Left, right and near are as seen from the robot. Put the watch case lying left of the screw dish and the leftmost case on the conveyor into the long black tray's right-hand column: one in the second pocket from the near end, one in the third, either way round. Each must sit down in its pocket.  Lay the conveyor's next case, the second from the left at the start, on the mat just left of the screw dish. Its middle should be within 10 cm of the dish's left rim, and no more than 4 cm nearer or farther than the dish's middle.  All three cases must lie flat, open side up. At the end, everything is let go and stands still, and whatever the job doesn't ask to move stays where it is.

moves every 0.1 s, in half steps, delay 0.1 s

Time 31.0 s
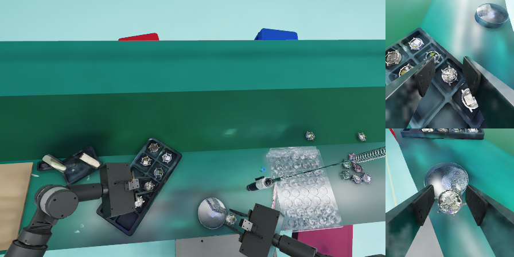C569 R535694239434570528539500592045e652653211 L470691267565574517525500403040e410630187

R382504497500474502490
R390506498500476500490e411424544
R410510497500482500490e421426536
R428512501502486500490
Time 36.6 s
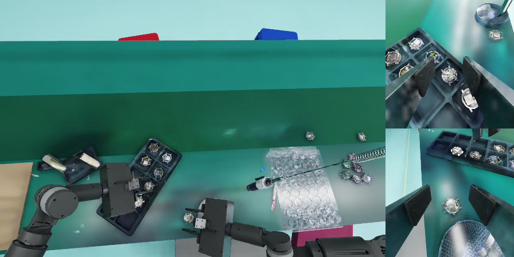C569 R504691238429569512517500599056e625625225 L470691267565574517525500403040e410630187

done
